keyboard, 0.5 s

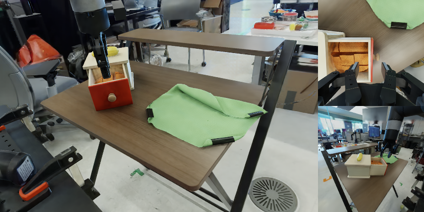R -171 208 568, -2 100 9, 21 10 -97, 46. Camera 340, -6 52 85, 99 11 0

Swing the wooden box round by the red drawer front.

> w1
